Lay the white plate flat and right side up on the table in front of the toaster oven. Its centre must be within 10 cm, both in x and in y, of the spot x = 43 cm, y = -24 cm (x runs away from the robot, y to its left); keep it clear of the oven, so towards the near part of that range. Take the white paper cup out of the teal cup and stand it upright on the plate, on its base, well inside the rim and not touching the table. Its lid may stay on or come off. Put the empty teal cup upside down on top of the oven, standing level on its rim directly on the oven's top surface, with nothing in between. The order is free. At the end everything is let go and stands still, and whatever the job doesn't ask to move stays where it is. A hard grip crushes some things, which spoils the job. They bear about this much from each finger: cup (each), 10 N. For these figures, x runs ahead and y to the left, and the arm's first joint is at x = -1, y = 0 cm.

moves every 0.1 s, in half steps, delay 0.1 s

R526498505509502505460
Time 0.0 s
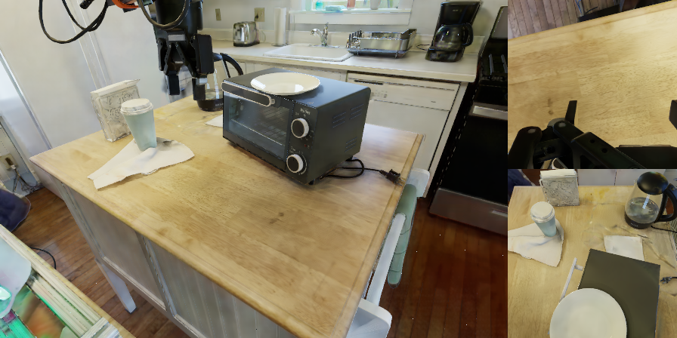C533 R468541377494598480431510571088e383435321

R552496508518506509460
R580494514529508515460
R601492515534510518460
R603494516532510518461
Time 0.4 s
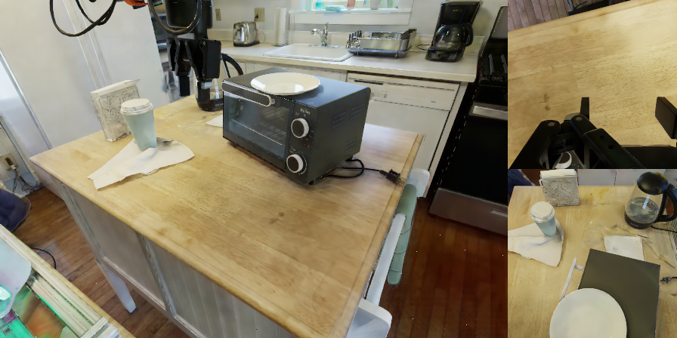C533 R474540378489599491433499574058e387435323

R608494519532508518470
R606494523532508518479
R598494522530506517489
R599492520529506519500
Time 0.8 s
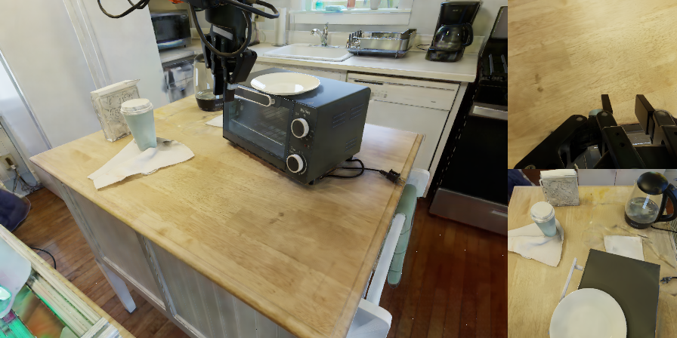C533 R489539380481598509439481577028e396437328

R601490519531506520500
R598490518531506520500
R602490517531506520500
R604492518531506520500
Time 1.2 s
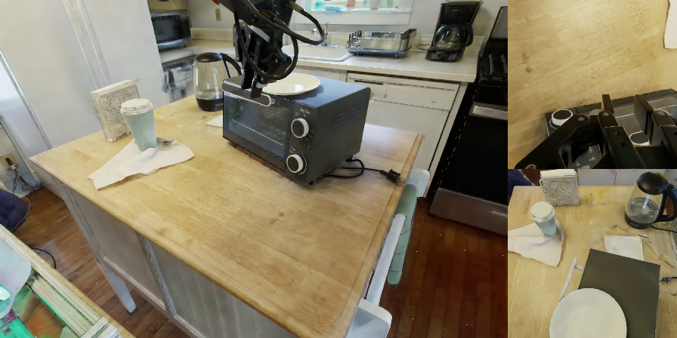C533 R501537382474593525445464575028e408441335

R600492519529506519500
R602492517532506518500
R606492519534504518500
R600490517532504518500
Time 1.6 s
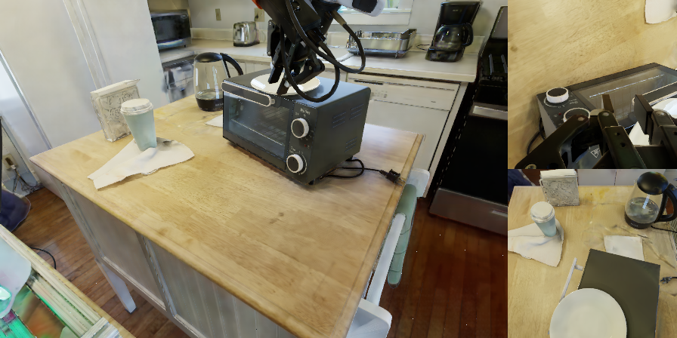C533 R514536385468585542453448571028e422448338

R604492518532504518500
R603494522532504518500
R596494522533504516500
R580502531533504516500
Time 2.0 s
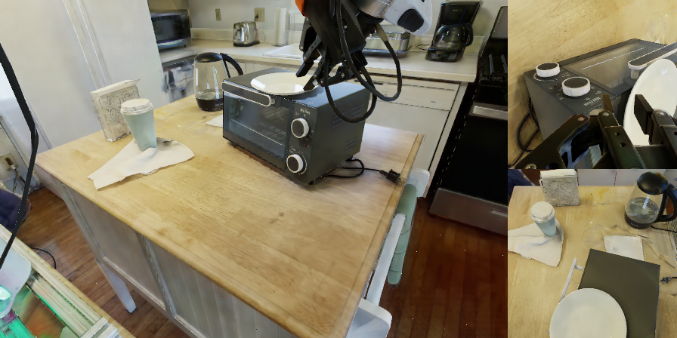C533 R527535387463574556461433564028e436459339

R562508535533504516500
R546510538528504516500
R532506530522504514500
R518504528517504512500
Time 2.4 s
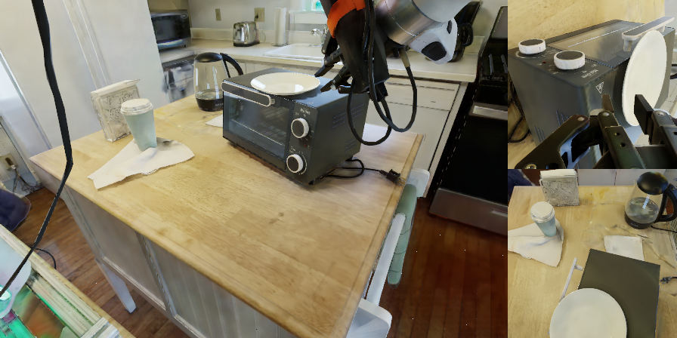C533 R534537391461563567468422554028e445469337

R508500524514504509500
R501496522512504508500
R497496520510504508500
R498498518510504508500
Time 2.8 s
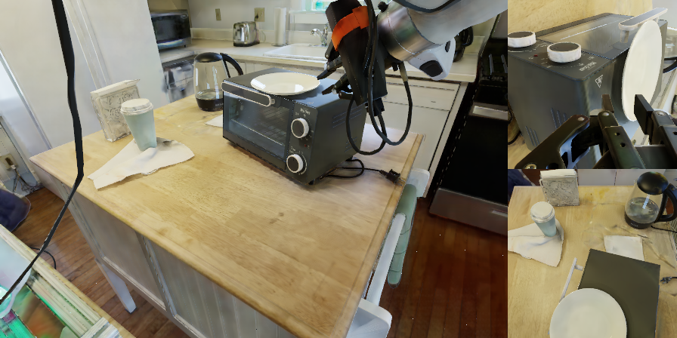C533 R535539394460558570470419550028e448472336

R496500518512504508500
R495500515510504508500
R497500509508504507500
R496496505506504506500
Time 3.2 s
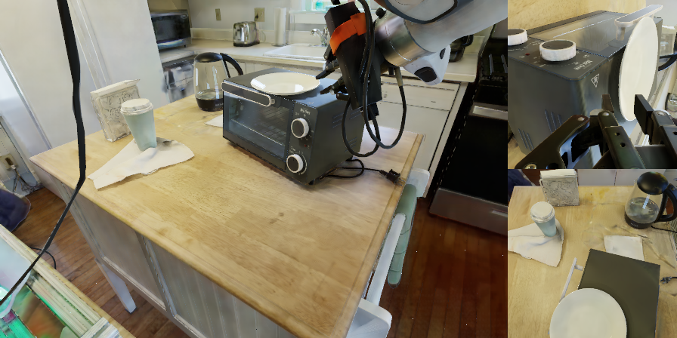C533 R535540396459556572472417548028e448473336

R497494503505502504500
R497492501505502504500
R497492501505502504500
R497494501503502503500
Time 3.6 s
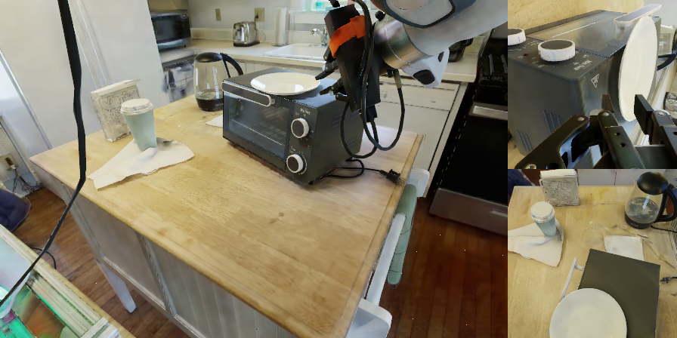C533 R535540397459554573473416547028e448473336

R496496499
R496498501
R496498501
R497496501
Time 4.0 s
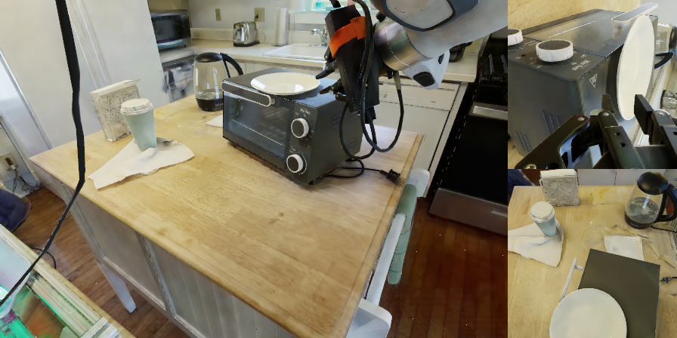C533 R535539397459553574474415546028e448473336

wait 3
R494504511
R486510521
R481516529
R479520535
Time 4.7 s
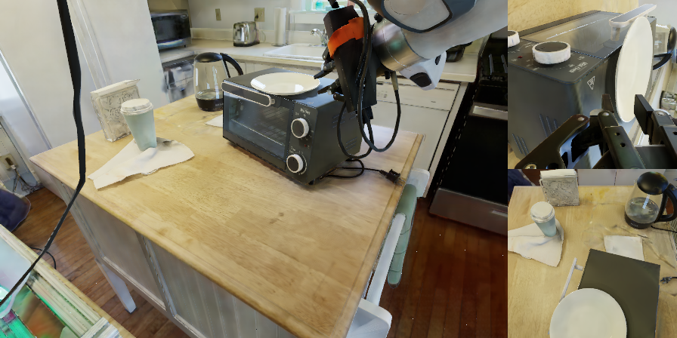C533 R533540398458552574475415546028e448473336

R482522538
R485522537
R486520533
R487518529
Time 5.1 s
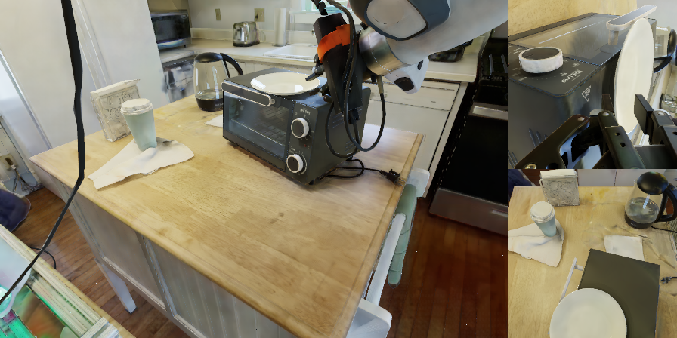C533 R530542404457552574476415546028e447472338

R489516526
R489516524
R491514526500502494500
R491512526500502494500
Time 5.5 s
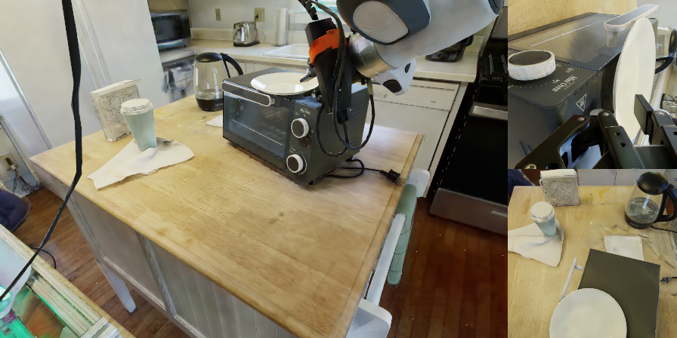C533 R528544408457552574476415546028e446471340

R490512528500502494500
R491510526500502494500
R493508519500502494500
R499508510500502494500
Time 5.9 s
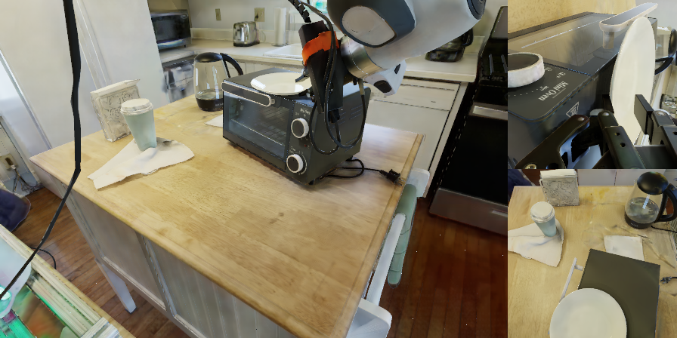C533 R525545412456552574477414546028e445470341

R503506503498502493472
R504506501500502494472
R506506502500502494474
R506506502500502494484
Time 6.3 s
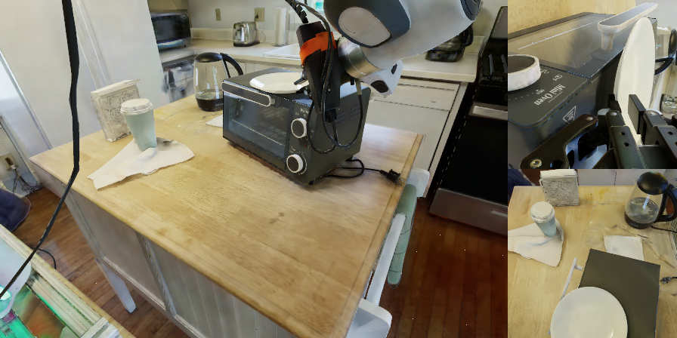C533 R525545412457552574477414546007e444470342

R503504503500502494493
R503504503
R502504501
R502504501
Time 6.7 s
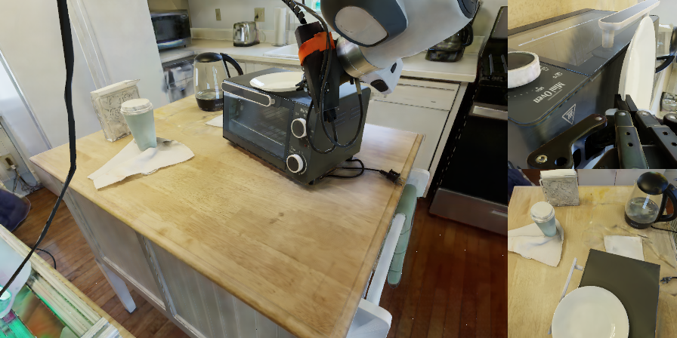C533 R526545412459552574475415546004e444469342

R501506498
R501506498
R501506498
R503506499
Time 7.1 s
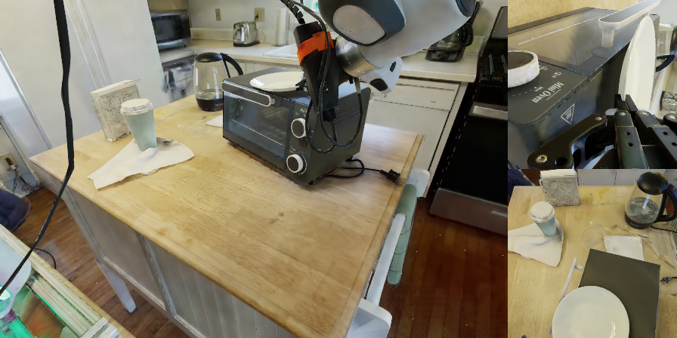C533 R526545412459553575475415546004e443468342

R503490499
R503476499
R503448499
R501422498
R499426497
R497440497
R496462494496498505496
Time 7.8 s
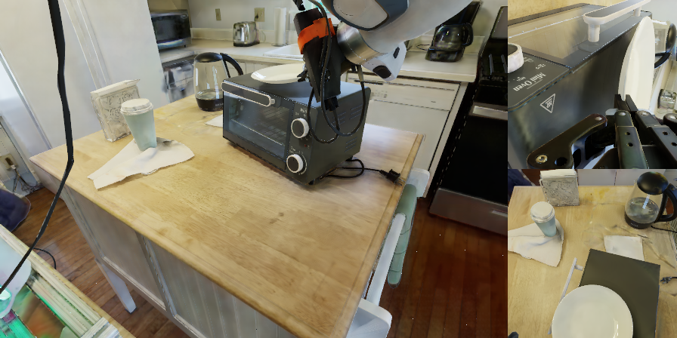C533 R527538413461553575473415546004e442466341

R494478494497498508496
R492484493497496508496
R494484494498496506496
R498486495
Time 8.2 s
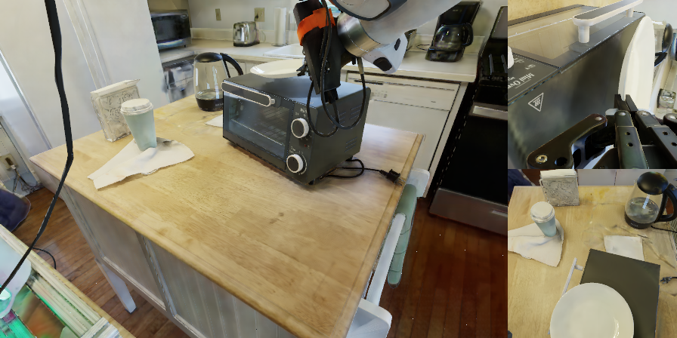C533 R525536413460553575474415546004e441465341

R503490497
R503496499
hold
R503504499
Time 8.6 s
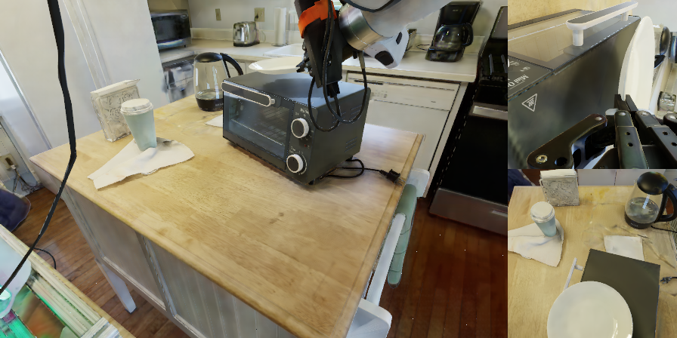C533 R525534412459553574474415547004e441465341

R502506501
R504506501
R503504503
hold
hold
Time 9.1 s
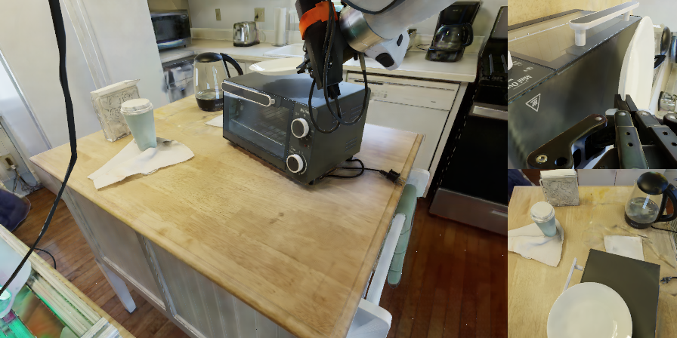C533 R526535412459553574475415547004e441466341

hold
hold
hold
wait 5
R486500474500498500496
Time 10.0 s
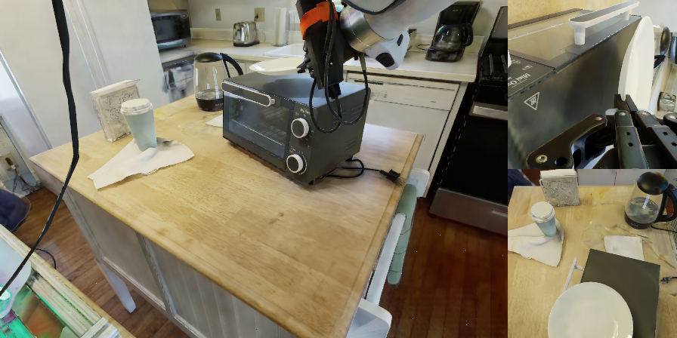C533 R526535412458553574475415546004e442466340

R471498449500496500496
R457498425500492500496
R443496410501492498496
R434492404501492498496
R430490405499492497496
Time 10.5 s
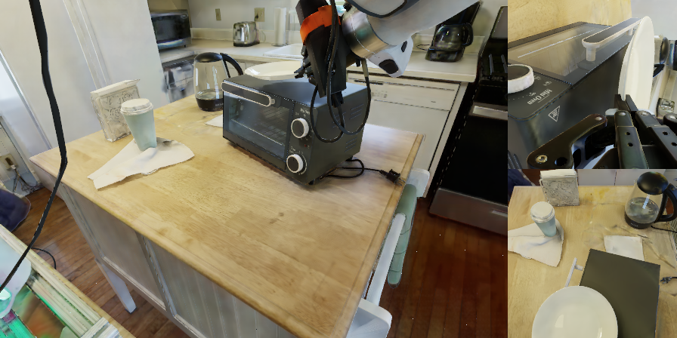C533 R522536402455552573474415545004e441464337

R425488407499492497496
R424488409499492497496
R424490409501490498496
R425492407501490498496
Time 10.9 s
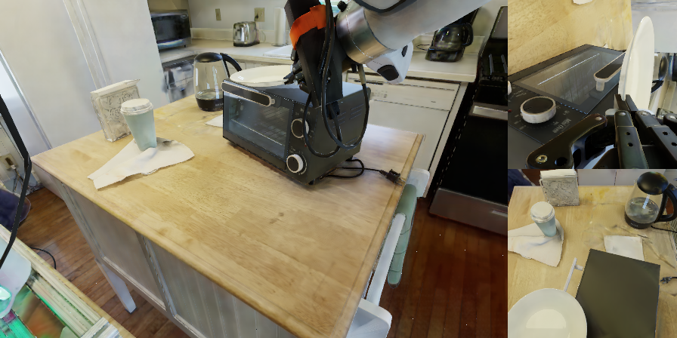C533 R515535389452553570472415544004e437459333

R425494407501492496496
R428504411501492496496
R427514412501490496496
R428520417501488498496
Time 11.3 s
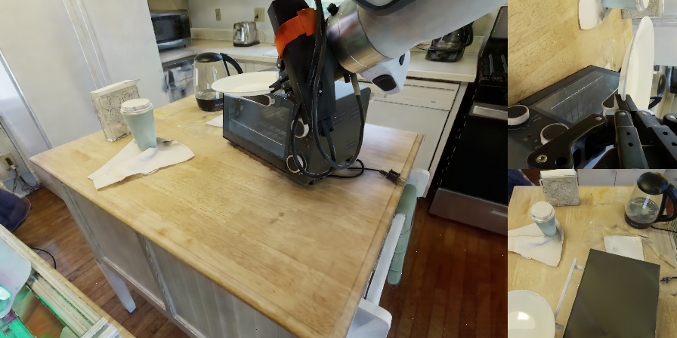C533 R507536375449553568469415543004e434455330

R438542431501488498496
R446560443501488498496
R453572453501488498496
R467586469501488496496
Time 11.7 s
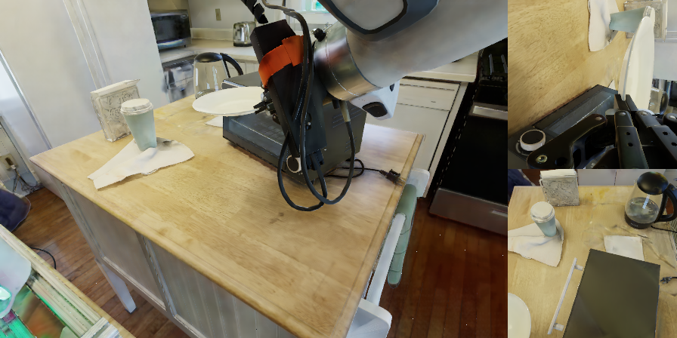C533 R500543366444552565467415540004e434455328

R480598480499490496496
R490606488499490496496
R493610491498490495496
R496610494498490495496
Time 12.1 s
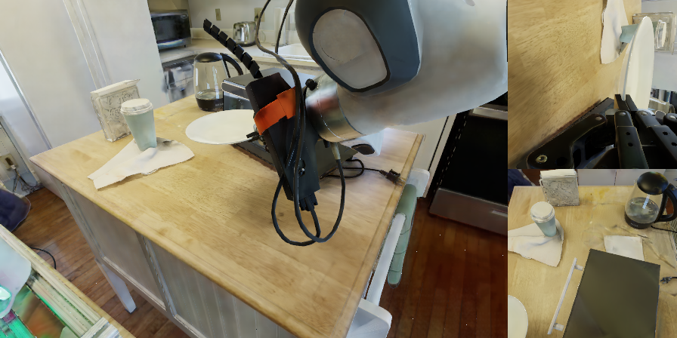C533 R498556364441551563466414538004e438459329

R497608497498488495496
R499606496498488495496
R502606494498488495496
R504606495498488495496
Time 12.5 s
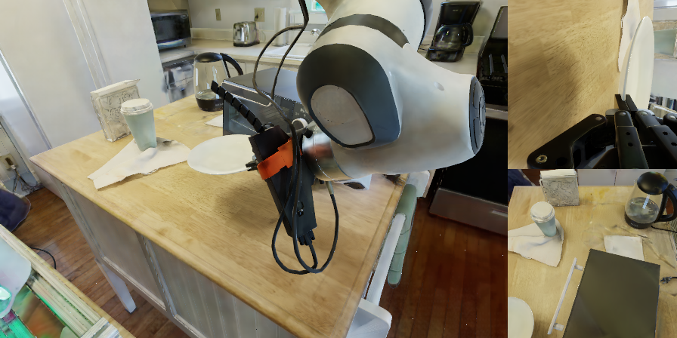C533 R497572364439551560464414536004e444466330

R506578494498490495496
R506570494498490495496
R507562492498492495496
R507558492498492495496
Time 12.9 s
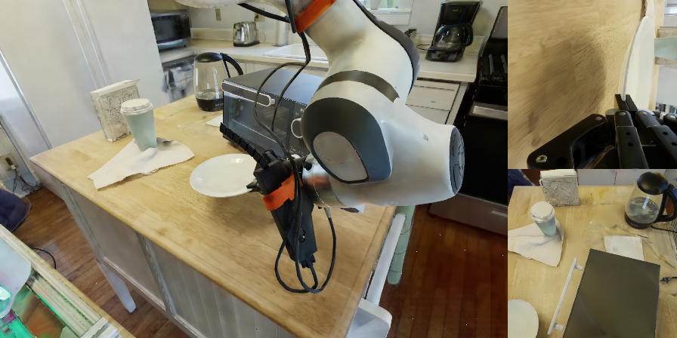C533 R497583364437551558463414535004e448472331

R505556491498494495496
R505544491498494495496
R505538491498496495496
R505532491498496495496
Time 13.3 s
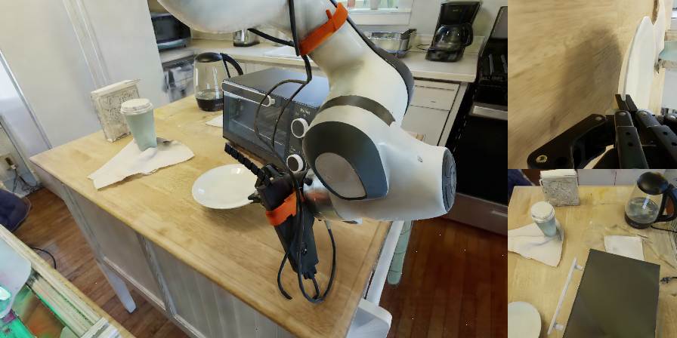C533 R497589364436551557463414535004e451476332

R505528491498496495496
R503528491
R503528491
R503528491
